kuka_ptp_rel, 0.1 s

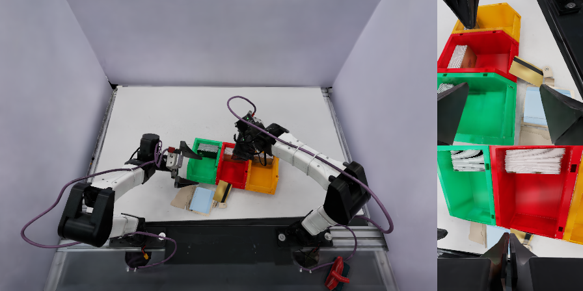R joints 40 89 72 -44 2 55, 268 -49 156, 40 28 -87, -19 -91 -38, 0. L joints -13 75 30 6 78 48, 212 90 147, -7 -99 -15, -98 9 -16, 90. Camera -169 17 957, 52 -1 -86, 0 -100 1

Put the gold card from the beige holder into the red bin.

R: PTP_REL {A1 -0.03, A2 -0.03, A3 0.02, A4 -0.05, A5 0.03, A6 0.10}
L: GRIP(89.4)
